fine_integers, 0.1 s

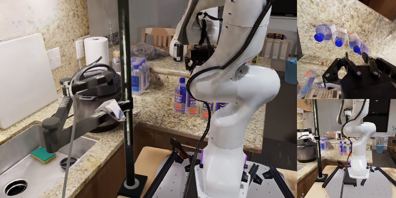R 465 141 368, 25 6 -97, -22 98 1, 55. Camera -768 47 823, 87 24 -43, 27 -96 0
46531,14112,36792,-3143,28622,529,5500

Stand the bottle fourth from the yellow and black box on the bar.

46034,15058,36823,-3146,28277,390,5495
